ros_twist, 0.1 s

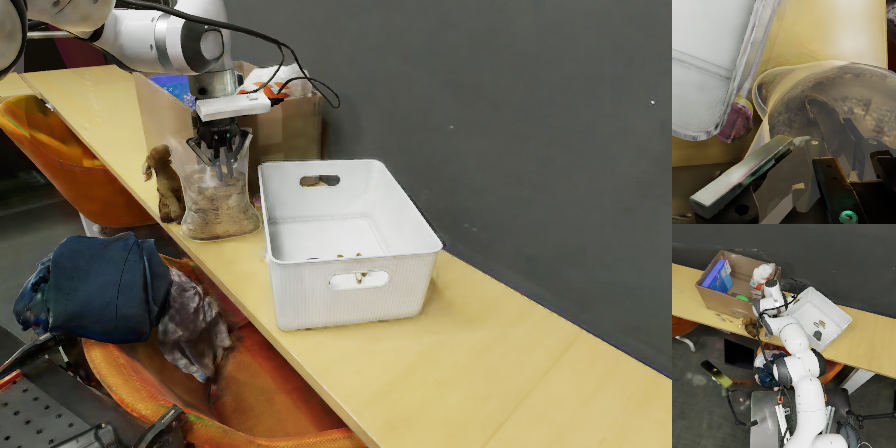R 752 166 150, -2 -5 -100, -90 43 -1, 20. Camera 172 -446 549, 73 42 -54, 52 -85 5

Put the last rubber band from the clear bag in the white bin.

twist: {linear: {x: 0.004, y: 0.015, z: 0.011}, angular: {x: -0.02, y: -0.05, z: -0.02}}
gripper: {position: 0.000}
